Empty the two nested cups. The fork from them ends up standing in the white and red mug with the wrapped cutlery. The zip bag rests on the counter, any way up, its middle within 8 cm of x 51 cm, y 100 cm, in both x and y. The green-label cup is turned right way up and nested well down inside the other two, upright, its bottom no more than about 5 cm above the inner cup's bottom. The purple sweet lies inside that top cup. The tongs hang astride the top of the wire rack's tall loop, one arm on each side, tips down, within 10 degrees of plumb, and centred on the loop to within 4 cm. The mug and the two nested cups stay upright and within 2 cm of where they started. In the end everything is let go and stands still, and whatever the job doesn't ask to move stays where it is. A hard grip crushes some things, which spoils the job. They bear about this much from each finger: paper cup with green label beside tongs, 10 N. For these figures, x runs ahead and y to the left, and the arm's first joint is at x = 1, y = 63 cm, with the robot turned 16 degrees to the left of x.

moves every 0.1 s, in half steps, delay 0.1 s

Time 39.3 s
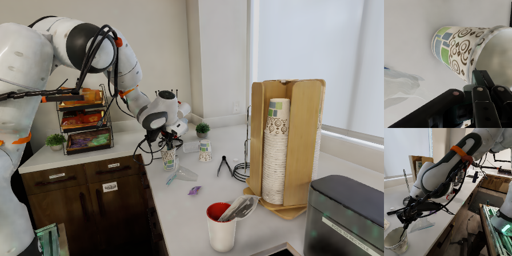C515 R466594504489585551482448583003e433480381

R498498497
R499498496
R499498496
R499498496
R499498496
R498498494
R496484491
R495468486
R495452484
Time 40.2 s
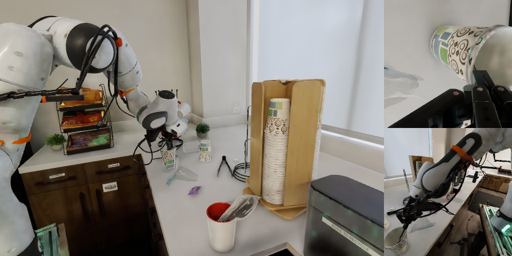C515 R466593505490585551482448583003e432479381

R493442478
R490416470
R487394465
R486368461496498505498
R486352458496498505498
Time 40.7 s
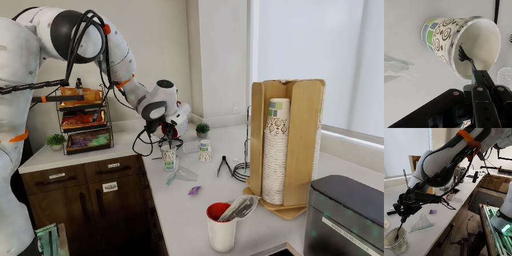C515 R468578503492585552481448583003e425473376

R494360435492494503498
R502372416491490502498
R511416402487484500498
R518456397486480498498
R521488394486478495498
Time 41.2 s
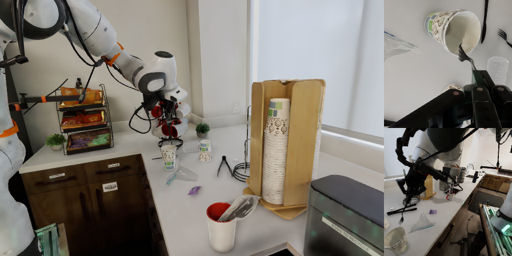C515 R471556491492588546477453585003e413465367

R512506419489482498498
R509510418489480498498
R510508413488478497498
R514506402486476495498
R512504419489480496498
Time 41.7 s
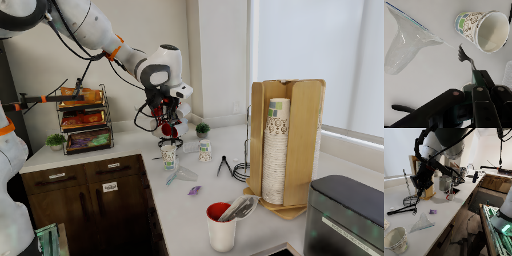C515 R476557477491591540469460586003e408463363

R514504415488480494498
R513506410487478492498
R518508400484476492498
R511506417486480495498
R512506416486480495498
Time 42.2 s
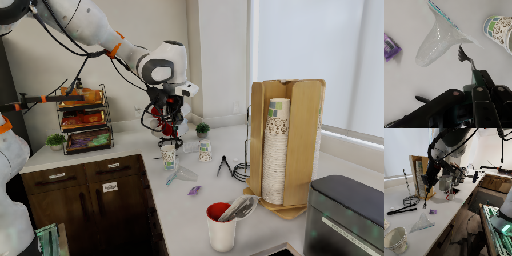C515 R482557463492594532460467585003e405462361

R513506410486478495498
R518506400485476494498
R512506419488480497498
R512504416488480497498
R513506413486478495498
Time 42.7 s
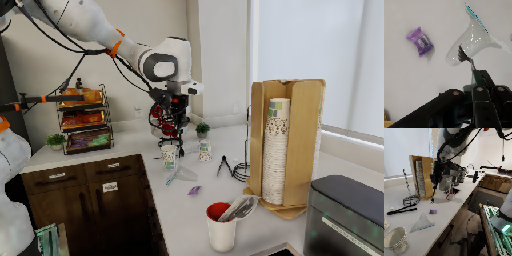C515 R487558449494597525452475584003e402461358

R517506402485474494498
R510506420488478497498
R511506417488478497498
R513506413486478495498
R517506402485476494498
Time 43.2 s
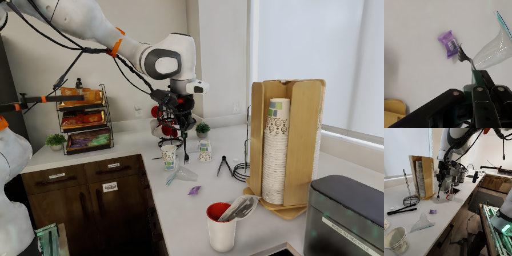C515 R492559436497598518443484581003e400460357

R509504421488480497498
R509504418488480497498
R511504414488478497498
R517506402485476496498
R510506423488480497498
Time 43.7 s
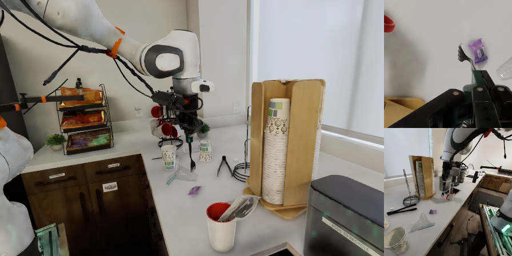C515 R498559421500599510436492576003e399460355

R510506420488478497498
R511506417486478498498
R517506405485476496498
R510504423488480497498
R511504424489480498498
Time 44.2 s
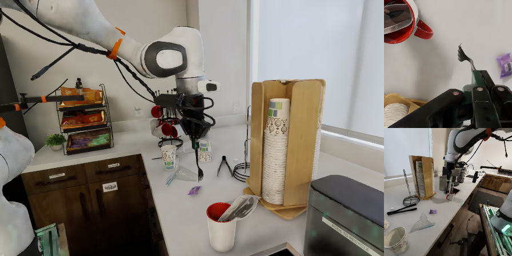C515 R503560407504600503429501571003e397460354

R509504428489480498498
R510506430488480497498
R509506436489480498498
R506506448492482499498
R505506456493484498498
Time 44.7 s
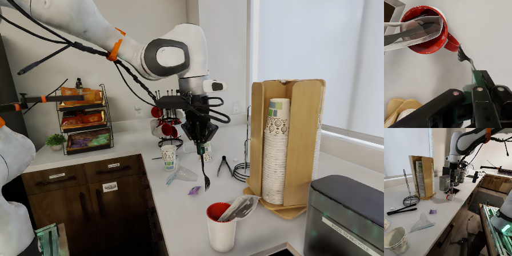C515 R507560396506600497425507565003e397460353

R503506463494486499498
R503506468496488498498
R503506470496488498498
R504506472496488498498
R504506472496488498498
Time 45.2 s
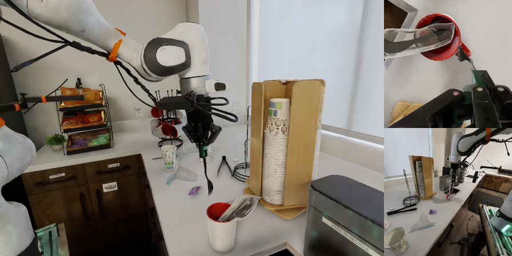C515 R508560391507600495423509563003e396460352

R504506475496488498498
R502506479496490498498
R499504486497490500498
R497504490499490498498
R497504492500490500498
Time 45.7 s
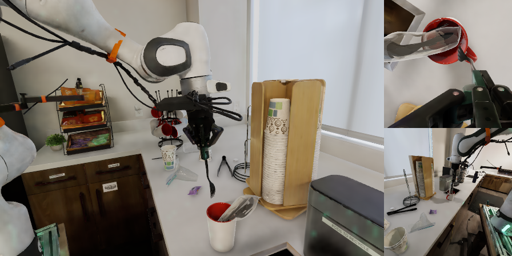C515 R509560389508599493422510561003e396460352

R497504492500492500498
R497506492500492500498
R497506492500494500498
R498504497
hold
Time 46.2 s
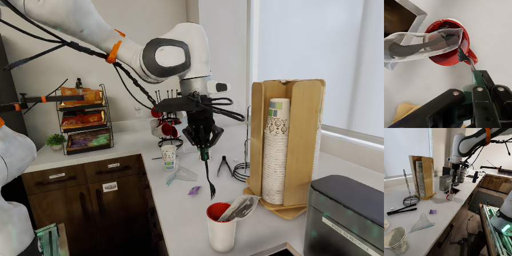C515 R509561387508599493420511559003e396460352

R498500504
R499500506
R499500506
hold
hold
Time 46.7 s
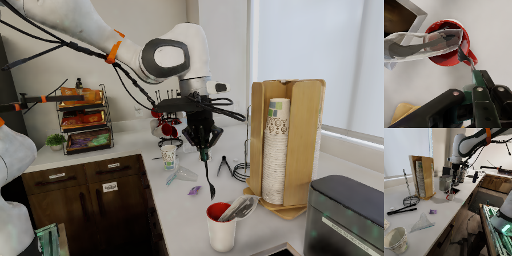C515 R508561388509599493419511558003e396460352

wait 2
R500516503499500506498
R500532500496498511498
R502552499496498511498
R506570498496498511498
R511578494496498508498
R515582494
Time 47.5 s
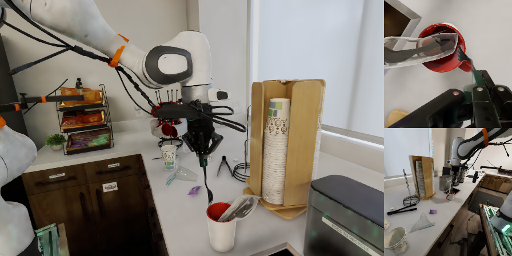C515 R508568388504600493419507558003e400460353

R516582491
R516580491
R514574492
R514570492
R512548493
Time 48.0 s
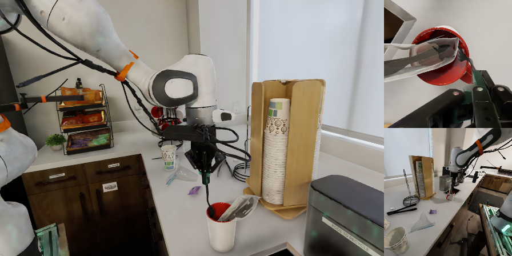C515 R509581387503600494418506557002e407461353

R511530494
R509516496494502499517
R508510497494502499517
R506508498494502499515
R504508499497502500506
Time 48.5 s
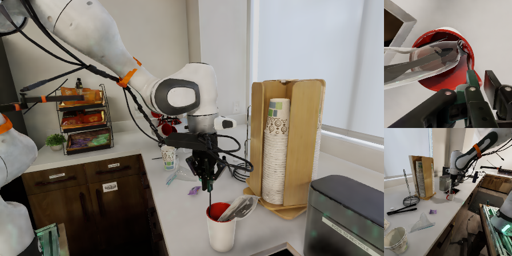C515 R510584386503600492418507557020e410462353

R504506502
R505502504
R504500502
R504498502
R506496501
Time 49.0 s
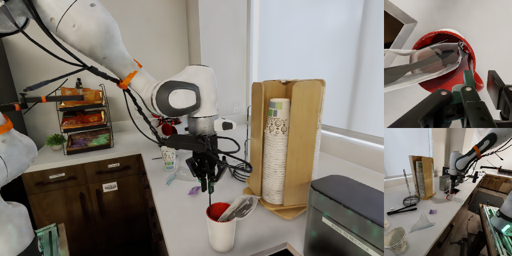C515 R510585387503600492418508557019e411462353

R504498499
hold
R487480502498500501519
R470460507498500501519
R444424512498500501540
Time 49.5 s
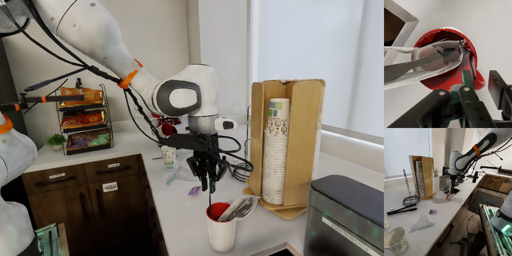C515 R510584387504600492418508557031e408461353

R418394514498500501540
R412388513501500502540
R411398511501502502540
R427434502501502502532
R445470496502502503524
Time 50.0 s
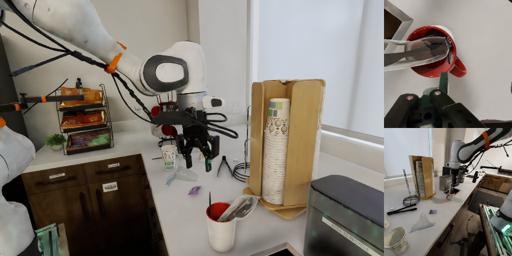C515 R502567391505599490418510557073e397460353

R458494494501502504515
R466504495502502506507
R469504496502502506500
R472502496
R476500498
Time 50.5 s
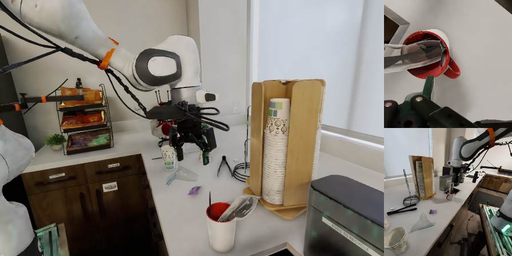C515 R499567390504599491419509557089e392460352

R483496498
R490496497
R496496498
hold
hold
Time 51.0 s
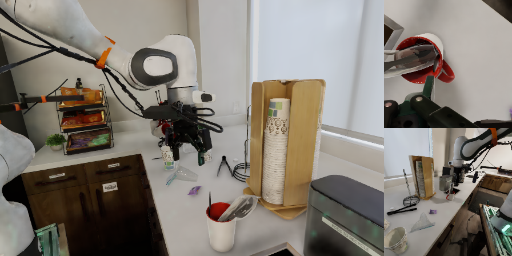C515 R496566390503600491419508558089e390460352

hold
hold
hold
hold
hold
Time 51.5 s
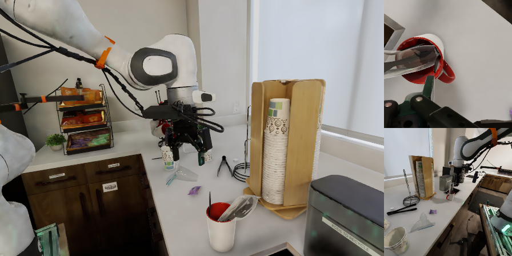C515 R496566390503600491418508557089e390460352

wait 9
R503500508e503500500
R507500522507504500500e510500500
R510500547513508500500e520500503
R517502577521514502500e534500505
R523502608528520504500e549502509
R527504637535528507500e564504512
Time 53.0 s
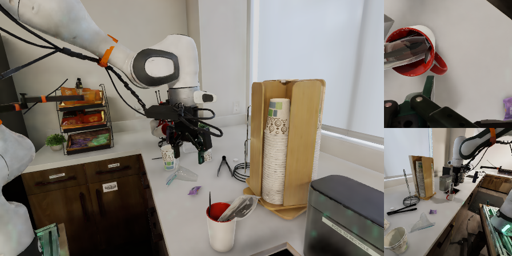C515 R497566398501600500421501561089e394460353

R532504660540536510500e576508518
R535502681544542515500e587512523
R539500696547548520500e596516528
R541498709549554526500e603522535
R543496718551558532500e607530540
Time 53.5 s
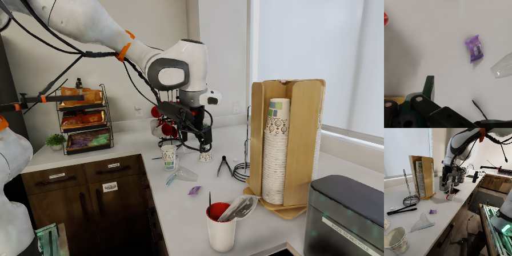C515 R501565430495595530439473575089e406462356

R543494722553562541500e612538546
R543494722553566548500e611546552
R545494721552570553500e610554558
R546498715548572561500e607562563
R545504708546572568500e603570568
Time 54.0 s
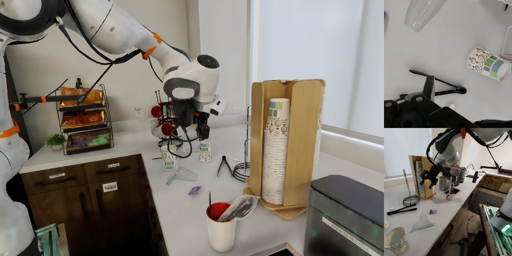C515 R506562471488575565484434573089e423468364

R544512697542572573500e597578573
R546522685540570577500e591584575
R545534671537570583500e583590578
R542546656532568586500e574596579
R538558641529566588500e564598579
